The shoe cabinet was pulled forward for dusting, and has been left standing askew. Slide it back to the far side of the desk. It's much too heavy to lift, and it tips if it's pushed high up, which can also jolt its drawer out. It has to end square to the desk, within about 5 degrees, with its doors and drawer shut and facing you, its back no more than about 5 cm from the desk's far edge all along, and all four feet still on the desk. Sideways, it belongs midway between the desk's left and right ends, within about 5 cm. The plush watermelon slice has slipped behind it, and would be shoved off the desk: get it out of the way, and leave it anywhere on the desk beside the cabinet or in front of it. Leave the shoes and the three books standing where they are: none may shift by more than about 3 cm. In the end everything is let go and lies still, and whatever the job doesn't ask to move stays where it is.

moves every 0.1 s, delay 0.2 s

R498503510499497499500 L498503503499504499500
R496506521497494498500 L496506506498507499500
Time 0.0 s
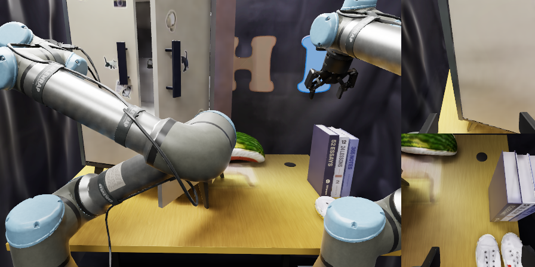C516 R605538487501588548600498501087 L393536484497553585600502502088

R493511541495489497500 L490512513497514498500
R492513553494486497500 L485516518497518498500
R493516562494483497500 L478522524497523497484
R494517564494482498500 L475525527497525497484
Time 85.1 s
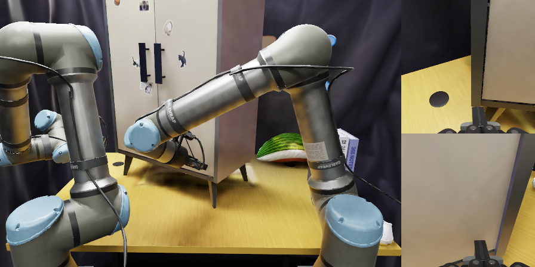C516 R507601488568551553562500421000 L397598549539550577589500455001

R499501501
R509498504501499499500
R518495506500497500500
R526491508500495500500
R500500500500500500500
R500500500
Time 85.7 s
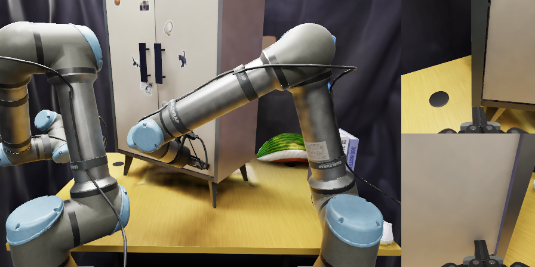C516 R508600489568550554562501422000 L397598549539550577589500455000

R501498501
R496500499
hold
hold
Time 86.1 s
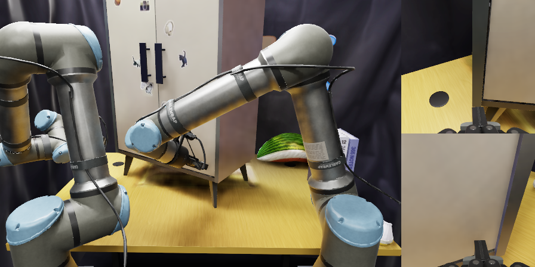C516 R508600489568550554562500422000 L397598549539550577589500455000

R500501501
R500501503500501499500
R509498505500499499500
R519494507500497499500
R527492508500495500500
R500500500500500500500
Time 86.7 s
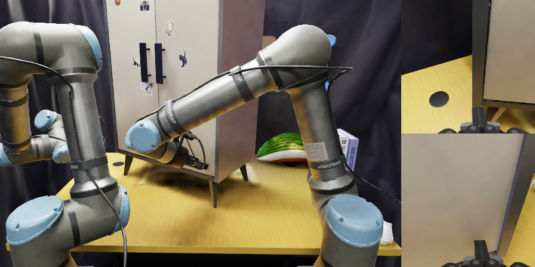C516 R509600490568550554562500422000 L397598549539550577589500455000

R500500500
R498499501
R495500498
hold
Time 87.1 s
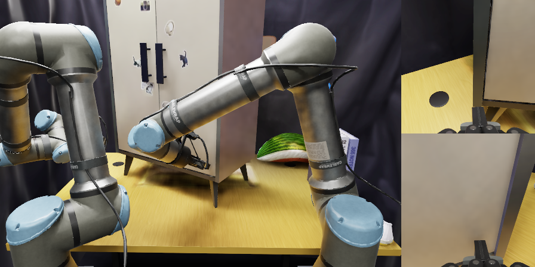C516 R508600489567550554563500422000 L397598549539550577589500455000

hold
R503500502
R506500504
R509499505
R510497504
R516494506500497500500
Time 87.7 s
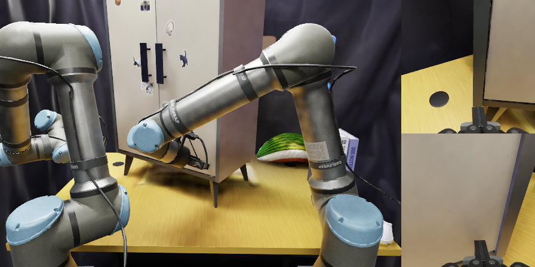C516 R509601490567550554563500422000 L397598549539550577589500455000

R525492508500496499500
R500500500500500500500
R500500500
R482507495
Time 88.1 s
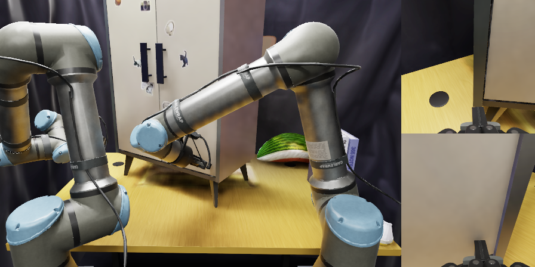C516 R512600490566551555564500423000 L397598549539550577589500455001

R489503499
R497501499
hold
hold
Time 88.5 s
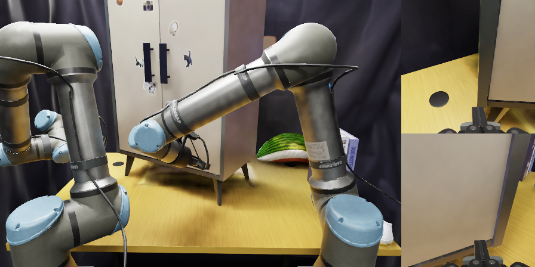C516 R509601490567551554563500422000 L397598549539550577589500455001

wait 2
R509499507500497500500
R517499514500495499500
R520498514500495499500
R514497508
R517494506500497500500
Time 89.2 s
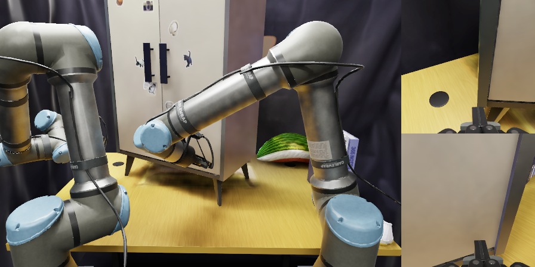C516 R513600492565550557566500425000 L397598549539550577589500455001

R500500500500500500500
R500500500
R502499501
hold
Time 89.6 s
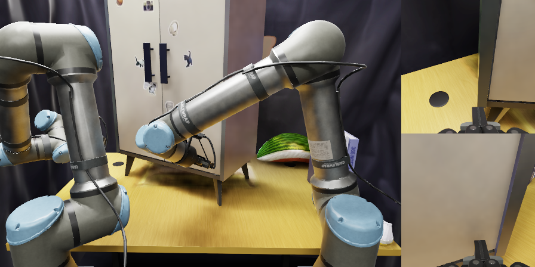C516 R514600493564551557567500425000 L397598549539550577589500455001

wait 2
R501500501
R502500502501501499500
R505499503
R508498504500500499500
R516495507500497500500
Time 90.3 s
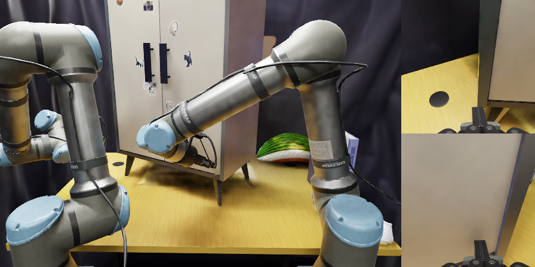C516 R514600493565550557566500425000 L397598549539550577589500455001

R524492510500496500500
R500500500500500500500
R500500500
R481502491
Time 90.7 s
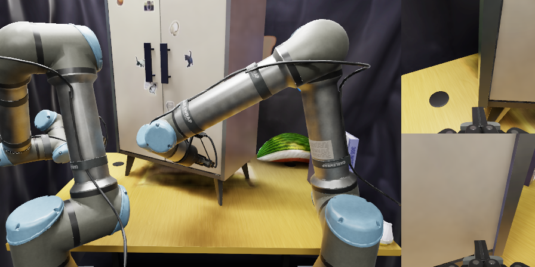C516 R518599494563551559568500427000 L397598549539550577589500455001

R485501495
hold
hold
hold
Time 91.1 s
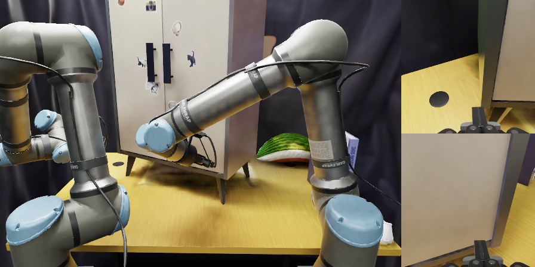C516 R513600492564550558567500426000 L397598549539550577589500455001

R506503507501499500500
R511506514
R513504514501498499500
R511500508
R509497503500498500500
R509497504
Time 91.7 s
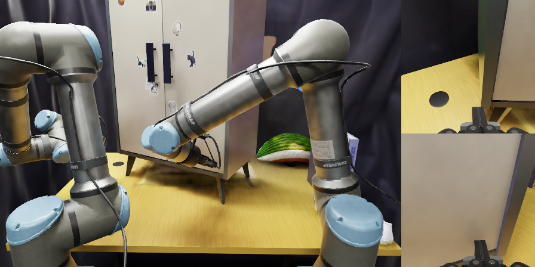C516 R517601495564549559568500427000 L397598549539550577589500455001

R515494507500497500500
R500500500500500500500
R500500500
R486505494
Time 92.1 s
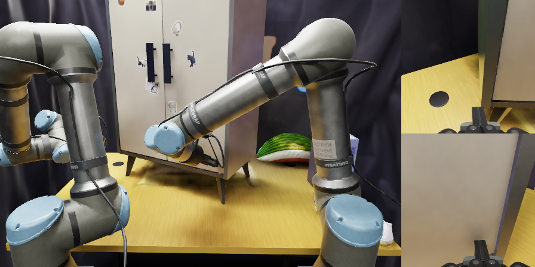C516 R520600496562550561570500429000 L397598549539550577589500455001

R491503498
R496501498
hold
hold
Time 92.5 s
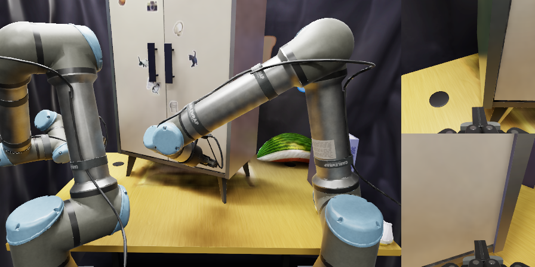C516 R517601495562550560569501428000 L397598549539550577589500455001

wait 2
R501501504
R502501508500500499500
R506500509
R508498506500499499500
R510497504500498500500
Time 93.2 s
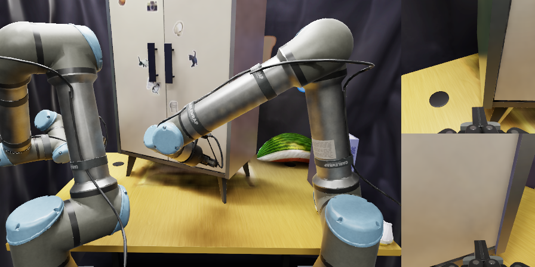C516 R517601497563550560569500428000 L397598549539550577589500455001

R510497504
R516495507500497500500
R524492511500496499500
R500500500500500500500
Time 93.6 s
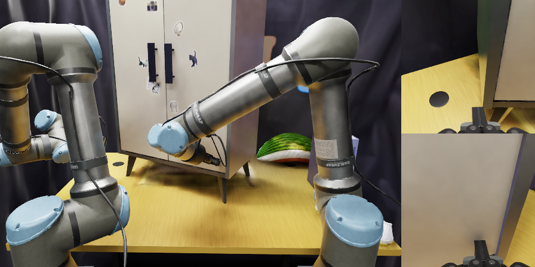C516 R519600497561550561570500429000 L397598549539550577589500455001

R500500500
R494504498
hold
R497501499
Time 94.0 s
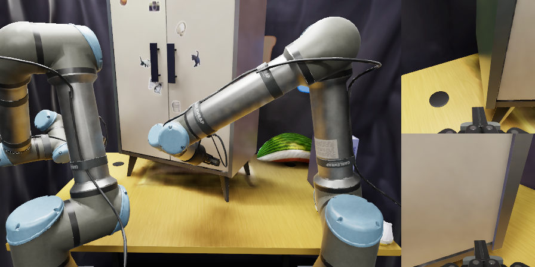C516 R519600497561551561571500429000 L397598549539550577589500455001

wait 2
R501501505500502500500
R502502510499505499500
R506501510499504499500
R509499506500501500500
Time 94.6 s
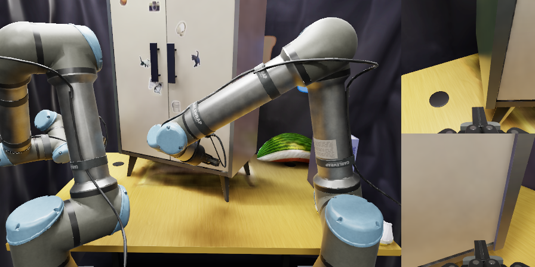C516 R519601498563550560569500427000 L397598549539550577589500455001

R512497503500498500500
R511496504
R518495507500497500500
R526493510501496500500
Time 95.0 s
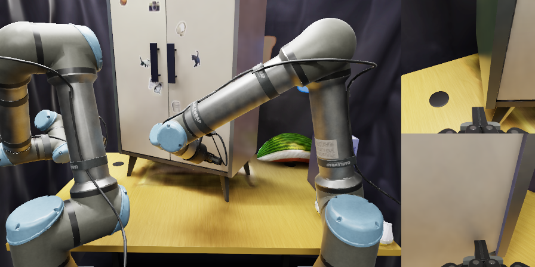C516 R522600500563550559569500427000 L397598549539550577589500455001

R500500500500500500500
hold
R488504496
R484502499
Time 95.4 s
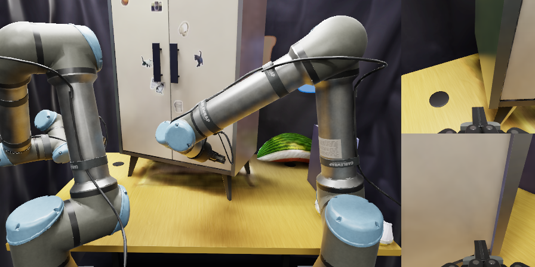C516 R525600500561551561570500429000 L397598549539550577589500455001

R487502499
hold
hold
hold
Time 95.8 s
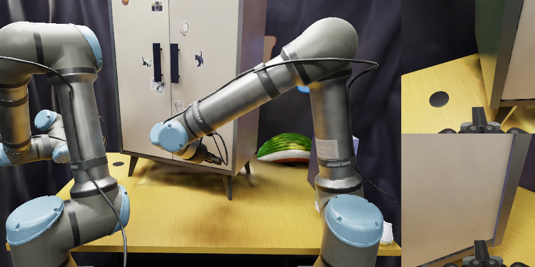C516 R521600499563551559569499427000 L397598549539550577589500455001

R503501506501499500500
R506502512
R509501512501498500500
R510499508
R510498504500498499500
R510497504
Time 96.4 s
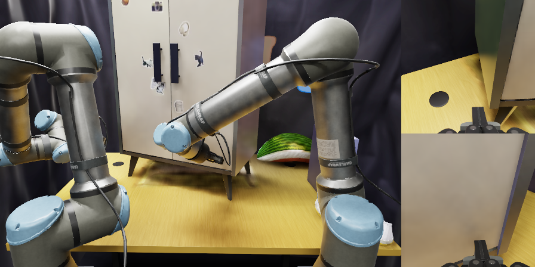C516 R523601503562550561570500429000 L397598549539550577589500455001

R517495506500497500500
R500500500500500500500
R500500500
R484503494
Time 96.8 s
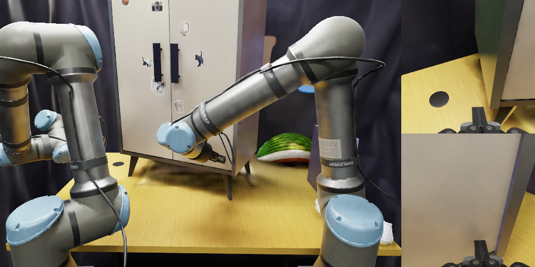C516 R527600504560551562572500431000 L397598549539550577589500455001

R489503499
R496501498
hold
hold
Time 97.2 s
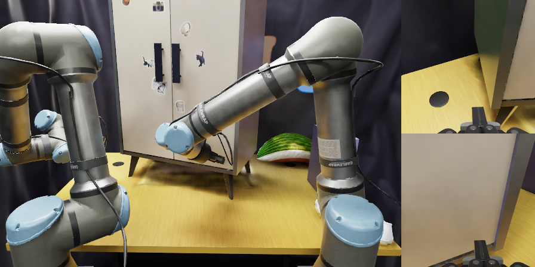C516 R524601502561550561571500429000 L397598549539550577589500455001

R499501504
R500502508
R504501509
R508499506501499500500
R510497504501498500500
R511497504
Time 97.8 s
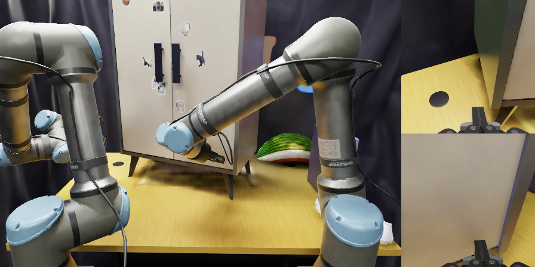C516 R524601504561550561571500429000 L397598549539550577589500455001

R518495507500497500500
R526493510500496499500
R500500500500500500500
R500500500
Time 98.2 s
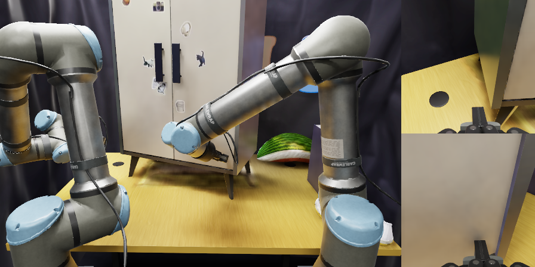C516 R526600505559550563572501431000 L397598549539550577589500455001

R475505490501503501500
R493502496
R496501499
hold
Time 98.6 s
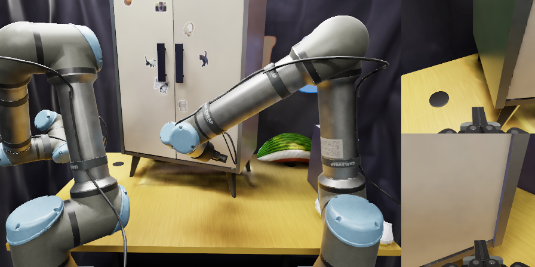C516 R525600504559550563572501431000 L397598549539550577589500455001

hold
R504501507499499499500
R509503515
R512502514499498498500
R512500508
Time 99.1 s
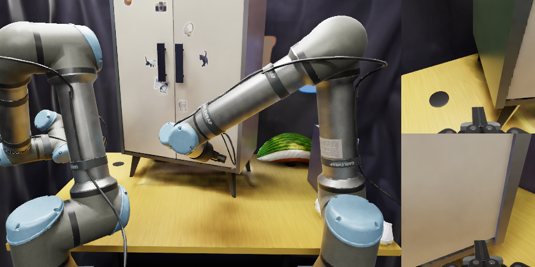C516 R526600506559550563573500432000 L397598549539550577589500455001

R511498503
R511497504500499500500
R518495507500497500500
R526493511500495500500
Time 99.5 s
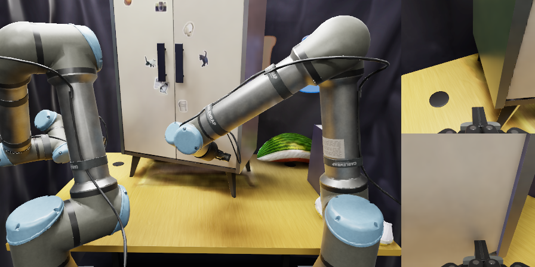C516 R529600508559550564574499433000 L397598549539550577589500455001

R500500500500500500500
R500500500
R488504495
R494501500
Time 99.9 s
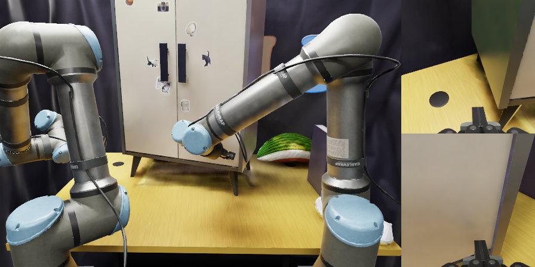C516 R531600508557551565575499434000 L397598549539550577589500455001

R496501498
R500500500
hold
hold
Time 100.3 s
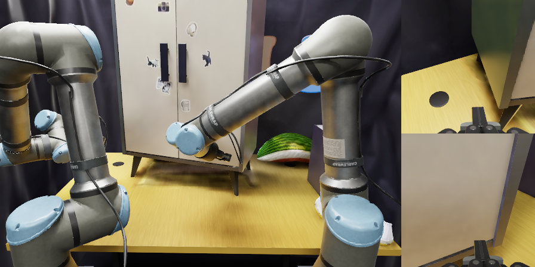C516 R529601508558550564574499433000 L397598549539550577589500455001

R501503506501504500500
R503505511502509500500
R507503511502508500500
R510498507501503500500
R512495504
R513494505500498500500
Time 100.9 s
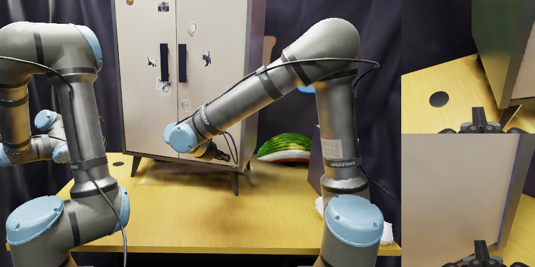C516 R530602511563549561569500428000 L397598549539550577589500455001

R519491507500497500500
R526487510500496500500
R500500500500500500500
R500500500
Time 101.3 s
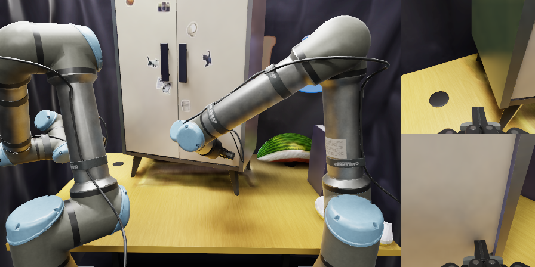C516 R533600512561549562571501429000 L397598549539550577589500455001

R480508492
R485505496
hold
hold
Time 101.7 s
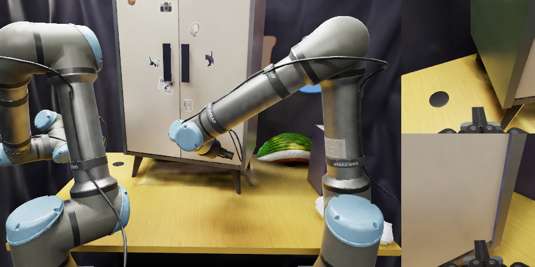C516 R533600512561549562571500429000 L397598549539550577589500455001

hold
R501505504501500499500
R502508509
R505505510
R509499507
R512495504500499499500
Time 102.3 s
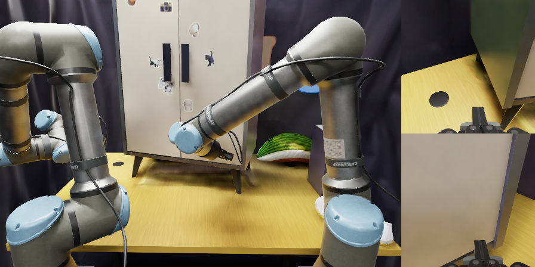C516 R533602514562549562571501429000 L397598549539550577589500455001

R512494505500498499500
R518491507500497499500
R524488510500496500500
R531484515500496500500
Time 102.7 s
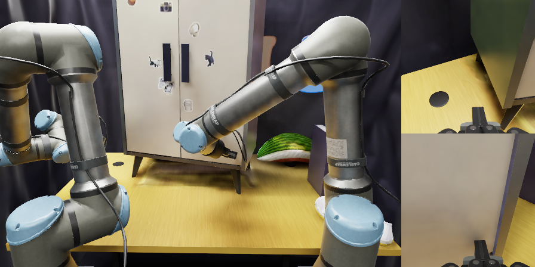C516 R537600515561548563572500431000 L397598549539550577589500455001

R500500500500500500500
R500500500500500500500
R483509493
R482506496
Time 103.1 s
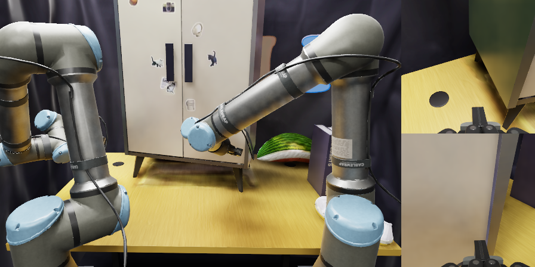C516 R541599515559550564574499432000 L397598549539550577589500455001

R497502498
hold
hold
R500503510500499500500
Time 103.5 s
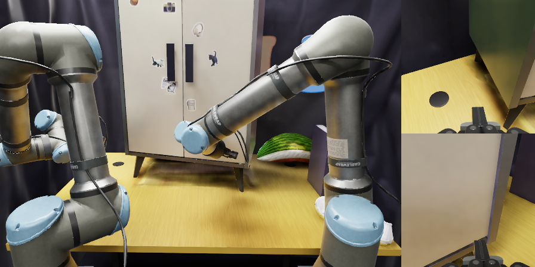C516 R536600514560549563573500431000 L397598549539550577589500455001

R502505519501498500500
R506503519501497500500
R510498511
R512495505499498500500
R512494505
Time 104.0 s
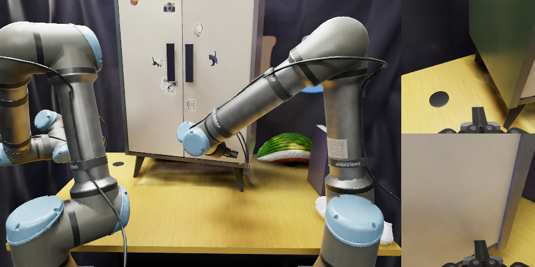C516 R538601519558548565574500433000 L397598549539550577589500455001

R518491508500497500500
R500500500500500500500
R500500500
R503499502
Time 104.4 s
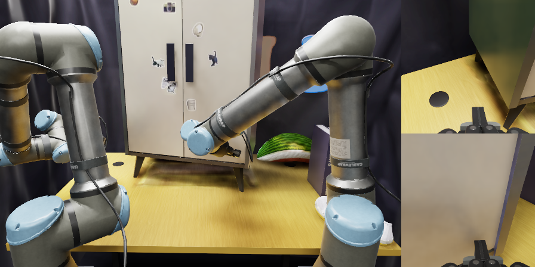C516 R538601519558549565575500434000 L397598549539550577589500455001

R499500498
hold
hold
R501501500
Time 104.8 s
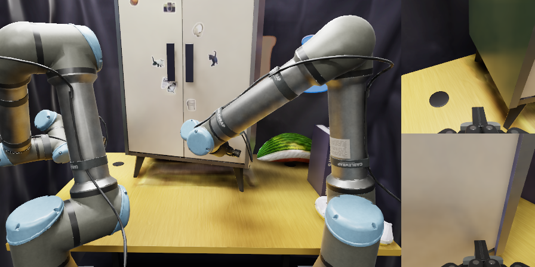C516 R539601519557549565575500434000 L397598549539550577589500455001

R502501501501501499500
R506499503
R509496505501499499500
R517491508500497500500
R500500500500500500500
R500500500
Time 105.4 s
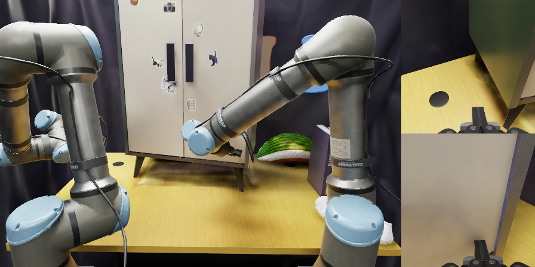C516 R540600520558549566575500434000 L397598549539550577589500455001

R485505493
R489504498
R497502499
hold
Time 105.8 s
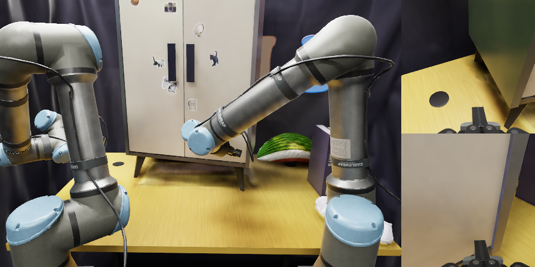C516 R539600519558549565575500434000 L397598549539550577589500455001

hold
R499505503501502499500
R498509506502504498500
R502505507502503498500
R507497506501500499500
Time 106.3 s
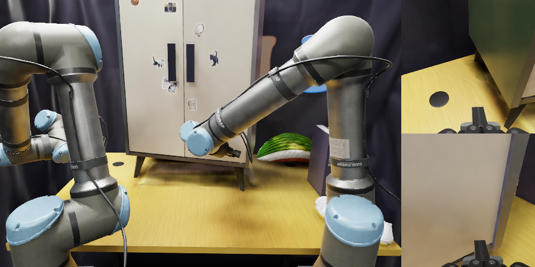C516 R539602520560547565574500432000 L397598549539550577589500455001

R512492505
R512492505500498500500
R517488508500497500500
R523483512500496500500
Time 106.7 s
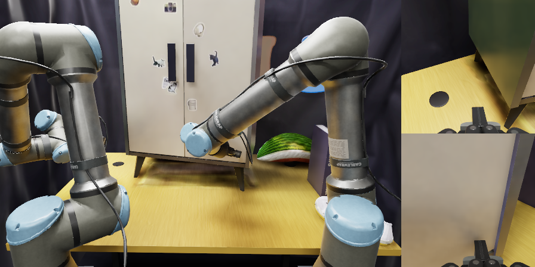C516 R541601521560547565574500432000 L397598549539550577589500455001

R500500500500500500500
R500500500
R487508495
R490505498
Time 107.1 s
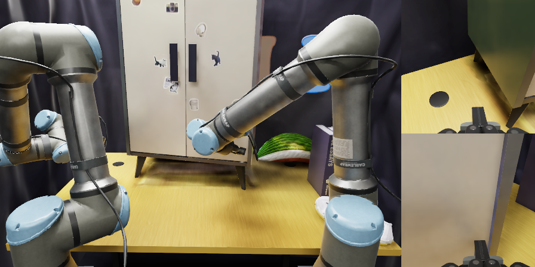C516 R544600522558548566575499434000 L397598549539550577589500455001

R497502499
hold
hold
R500503504500499501500
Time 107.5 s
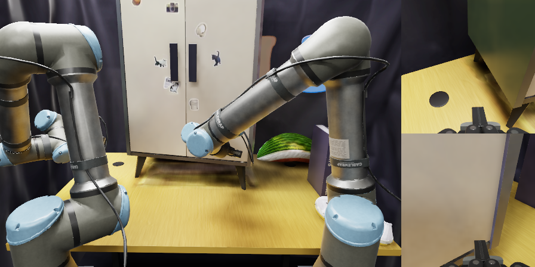C516 R541601521560547565574500433000 L397598549539550577589500455001

R500507508
R505503509500498500500
R509497507
R512492506500498500500
R511492506
